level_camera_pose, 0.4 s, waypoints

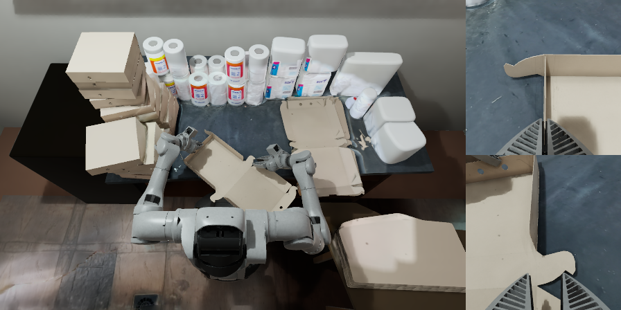R 135 1312 641, -59 73 34, 64 17 75, 32. L -183 1314 755, 37 82 44, 76 1 -65, 2. Camera 1370, 0 89 46, 100 0 0
R534828410441573534564517575032 L454829439537582544576501435002

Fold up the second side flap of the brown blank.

R550828408428567519559544568034 L454829439537582544576501434000
